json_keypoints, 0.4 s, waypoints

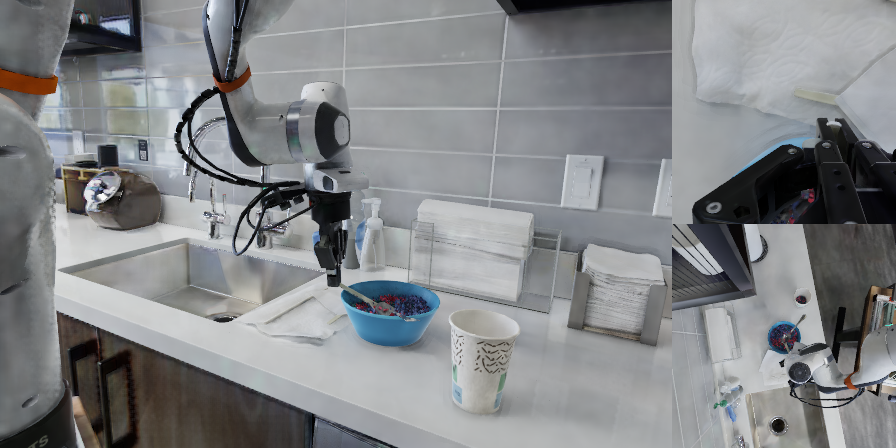R 510 186 83, 4 -7 -100, 83 56 0, 8. Camera 12 -418 358, 62 75 -21, 77 -63 3
{"arm": {"points": [505.0, 194.0, 202.8, 498.2, 178.2, 83.2, 521.5, 193.8, 83.1]}}

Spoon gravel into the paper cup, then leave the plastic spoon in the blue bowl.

{"arm": {"points": [503.1, 192.1, 210.7, 497.9, 181.8, 90.8, 514.5, 192.9, 90.8]}}
